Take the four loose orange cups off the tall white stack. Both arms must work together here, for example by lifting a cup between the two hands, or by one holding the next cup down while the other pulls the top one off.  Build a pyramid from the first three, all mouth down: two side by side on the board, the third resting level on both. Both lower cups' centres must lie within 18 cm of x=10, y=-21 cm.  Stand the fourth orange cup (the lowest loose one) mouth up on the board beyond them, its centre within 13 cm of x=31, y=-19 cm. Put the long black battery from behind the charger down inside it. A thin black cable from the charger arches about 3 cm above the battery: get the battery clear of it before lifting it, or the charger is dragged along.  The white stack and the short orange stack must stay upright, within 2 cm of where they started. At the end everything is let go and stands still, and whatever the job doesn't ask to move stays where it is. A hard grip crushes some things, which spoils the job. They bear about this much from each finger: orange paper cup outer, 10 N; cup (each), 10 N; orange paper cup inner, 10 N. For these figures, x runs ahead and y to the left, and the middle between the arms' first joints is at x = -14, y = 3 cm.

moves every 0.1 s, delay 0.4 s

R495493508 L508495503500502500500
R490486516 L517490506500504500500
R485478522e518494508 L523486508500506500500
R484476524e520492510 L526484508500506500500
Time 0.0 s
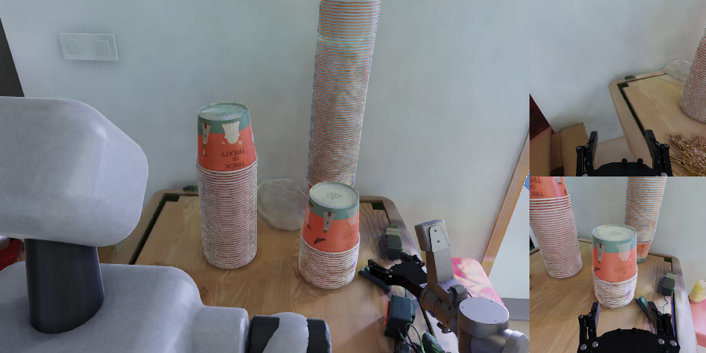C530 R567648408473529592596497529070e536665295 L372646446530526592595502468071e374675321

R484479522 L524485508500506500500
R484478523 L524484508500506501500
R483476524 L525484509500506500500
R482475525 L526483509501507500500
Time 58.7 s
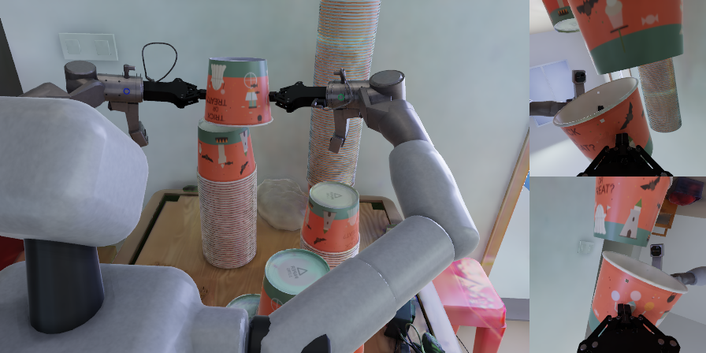C530 R502576463410515541462519409000e564591361 L470576466595514528474481595000e360587387

R502503481486500507500 L508503478485501496500
R500505482485501506500 L507506480484500496500
R498507483485501505500 L505506482484500496500
R497507484485501505500 L504507482484500497500
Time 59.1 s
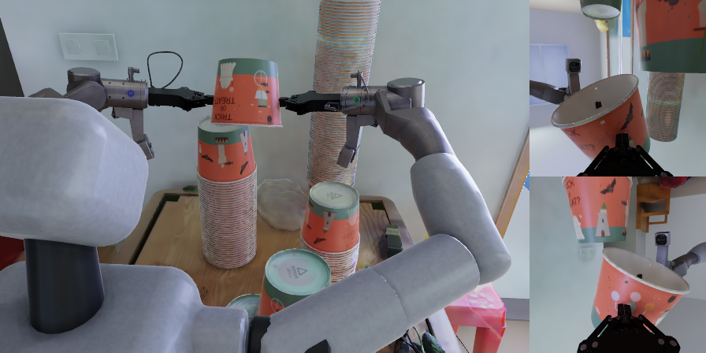C530 R508576453410514541458495409000e570593352 L475576456596514526473506596000e357589386

R496507485485501506500 L502508484485500497500
R495508485486501506500 L501508484485500497500
R494510486485501506500 L500509485484499497500
R494510487485501506500 L500508485484499497500e494514498
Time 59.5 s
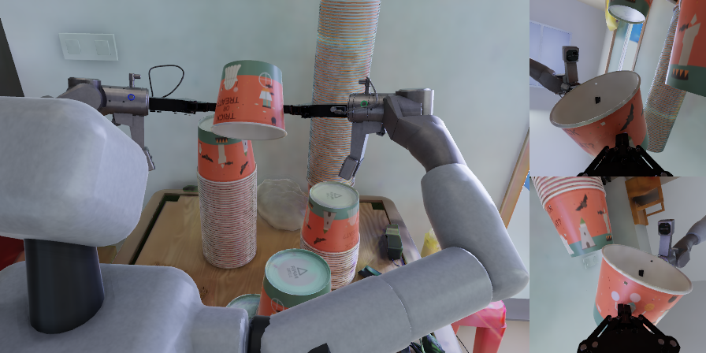C530 R510578447410515541457471415000e573595346 L477578450596514525472530591000e354592386

R494510487485501505500 L500509486485500497500e495515498
R493511487485501505500 L500509486485500496500
R492511488485501506500 L499510487484499497500
R492512488485501506500 L498510487484499497500
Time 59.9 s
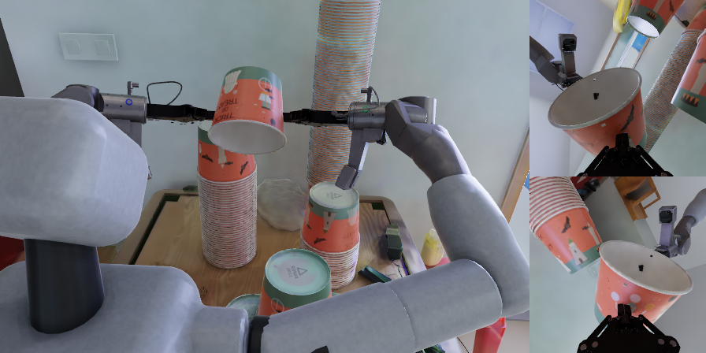C530 R509581442410515541458449425000e575597341 L476582446596516524471552581000e351596384

R492513488485501505500 L498509488485499497500
R492513488484501505500 L498510489485498497500
R491513489484501505500 L497510489485498497500
R491512489485501505500 L497512488484499497500
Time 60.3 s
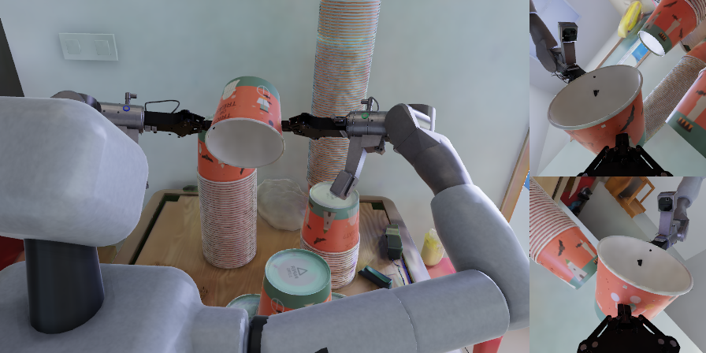C530 R509584439410516541460432438000e576598338 L475586442596517523472569567000e349600383

R491512489485501505500 L497512489484499497500
R491512489485501505500 L498512490484498498500
R492513489485501505500 L498512491484498498500
R492513489485501506500 L498512490485498497500e495511495
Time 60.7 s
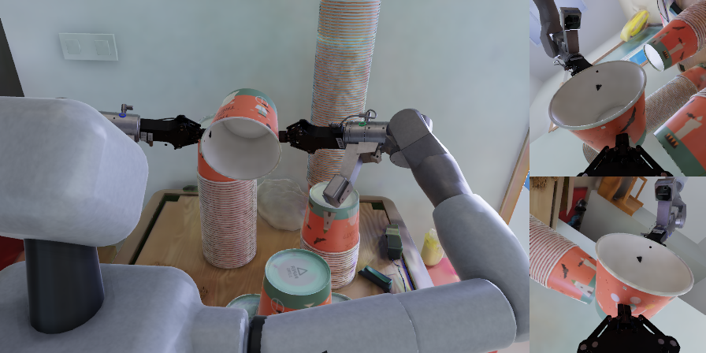C530 R507589436410517541465415460000e577599334 L473590439596517522474585546000e346602381

R492513490485501505500 L498513490485498497500e495512496
R493513491485502505500 L499512490484499497500
R493513492485502505500 L499513492484499498500
R493514491485501505500 L499513493484498498500
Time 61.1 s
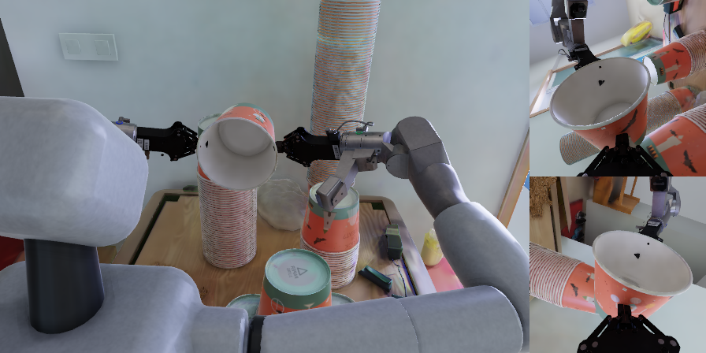C530 R505594433410519540472406482000e578599331 L472595436596519522476594523000e343604378

R493515492485501505500 L500514493484498498500
R494515492485501505500 L500515492485498499500
R494515493485501504500 L500516493484498499500
R495515494485502504500 L501515493484498498500
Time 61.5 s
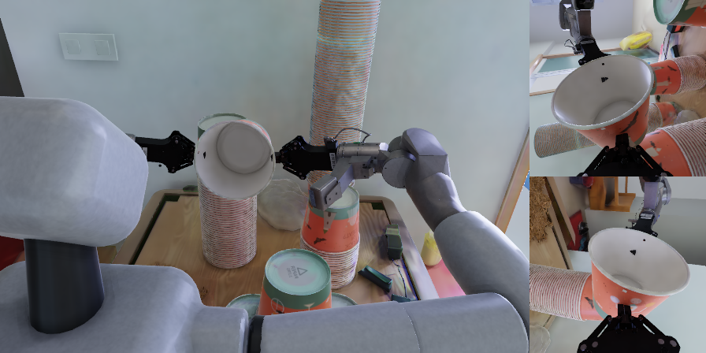C530 R504599431411520540479402502000e578600329 L471599434596520521479598502000e341607377

R495516494485502504500 L501516495484498499500
R496517494485501504500 L502517495484499499500e501511500
R497518495484501504500 L502517496484498499500e502512500
R498519496484502504500 L503517496484498499500
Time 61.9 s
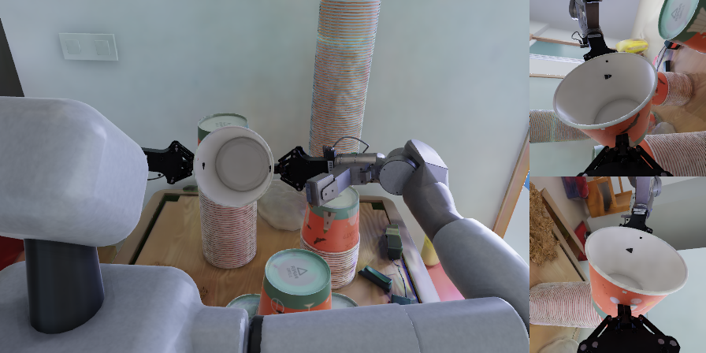C530 R503605430411523539488405528000e578600327 L470606433595523520483595475000e340609375

R498520497484502503500 L504517497484498499500
R499521497484502503500 L504518499484497499500
R500521499484502503500 L505520499484497500500
R500522500484502503500 L505521499484498501500
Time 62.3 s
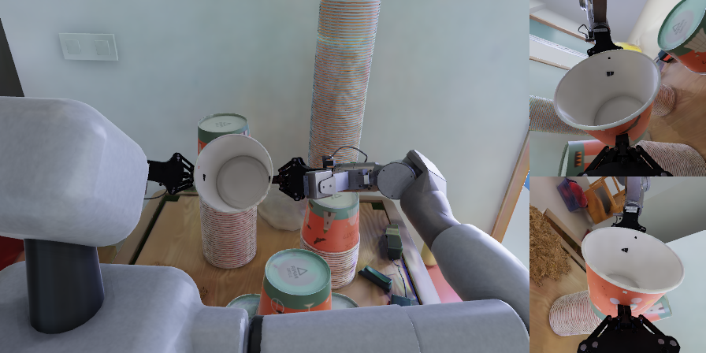C530 R503612429411526537495413549000e578601326 L470613432595526518485586452000e340613375

R501523502484502502500e499505507 L506522501484498501500
R502524502484502502500e499506508 L507522503484497501500
R502525502484503503500 L507524503484497501500
R502528502483503502500 L507524502484497501500e511514505
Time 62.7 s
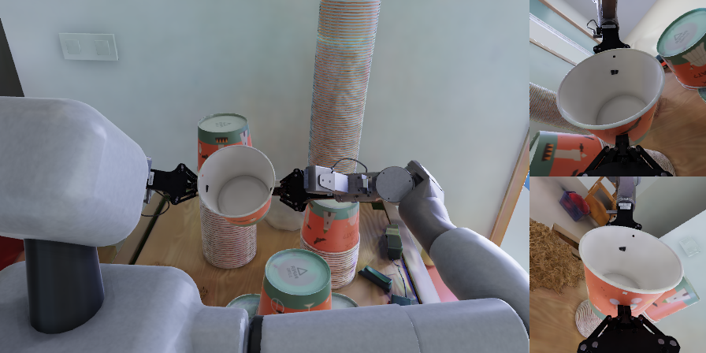C530 R504620429411530535502427568000e578601327 L471621432594530516489572432000e341615376

R502528503484503501500 L507527502484497502500e511515505
R503529503484503501500 L507526502484497501500
R503532502484503501500 L507530503484496502500
R503535503484503501500 L507534503484496502500
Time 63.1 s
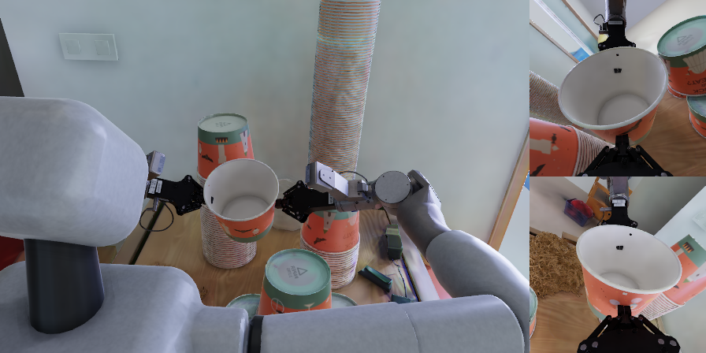C530 R506630430412534532509445583000e578603330 L473631434593535513491554416000e345618378

R502537502485503500500 L506535502486496502500
R501538501487503500500 L505536502488496503500
R500528500491502500500 L504527501491498502500
R500528499493502499500 L504527500493498502500e509515500
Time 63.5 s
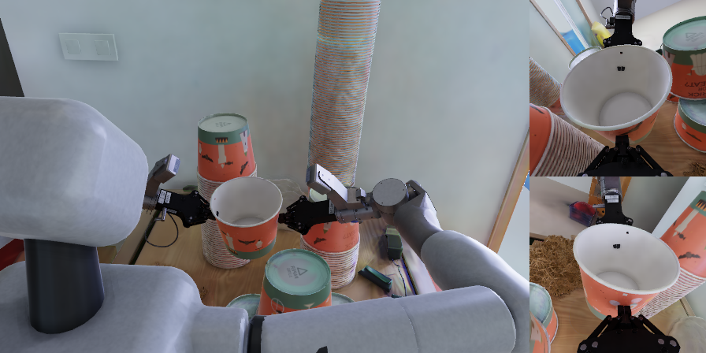C530 R508642432413540528515466593000e577603334 L475642435591540509495533406000e349623380

R499532500493502499500e497511508 L503531500494498502500e509517498
R499527498494501500500e498511506 L503525498495499501500
R498527497497500500500 L502525498
R498529498499499499500 L502527498499500501500
